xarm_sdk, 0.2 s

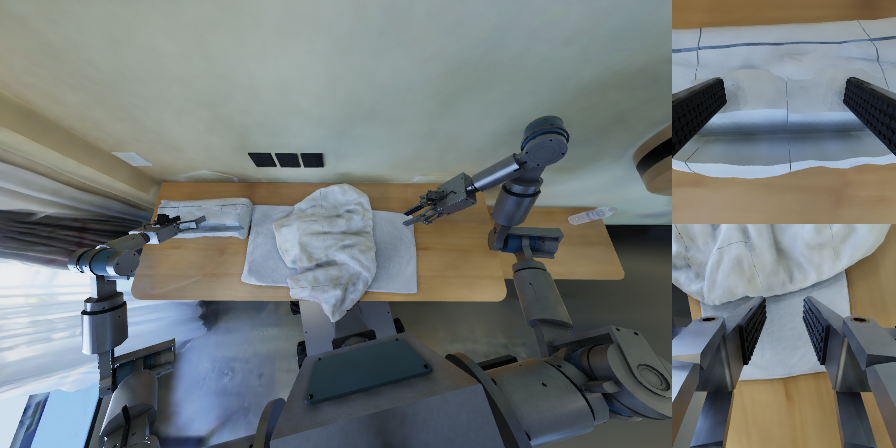R 403 -270 238, 2 42 -91, 90 -41 -17, 32. L 622 536 121, 57 -12 -82, -22 -98 -1, 93. Camera 246 20 874, 28 -6 -96, -21 -98 0
right.set_servo_cartesian([403.1, -269.8, 238.1, -169.4, -22.6, 61.3])
right.set_gripper_position(290)
left.set_servo_cartesian([621.7, 535.6, 120.8, -179.6, -35.3, -13.0])
left.set_gripper_position(845)

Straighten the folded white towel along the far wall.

right.set_servo_cartesian([403.2, -269.8, 238.0, -169.4, -22.6, 61.2])
right.set_gripper_position(294)
left.set_servo_cartesian([605.6, 539.5, 118.1, -179.7, -37.1, -12.9])
left.set_gripper_position(847)
